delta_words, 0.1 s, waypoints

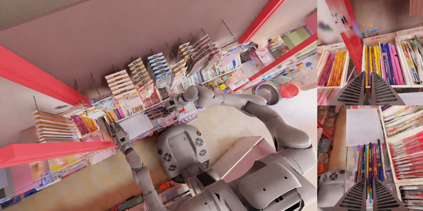R 51 1024 214, -45 88 -13, -35 -5 93, 13. L -315 982 110, -58 38 72, 81 25 52, 14. Camera 1310, 0 97 24, 100 0 0

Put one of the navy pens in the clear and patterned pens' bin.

R left 5 down 9 tipaway 0 open 1 L right 0 tipaway 0 close 1
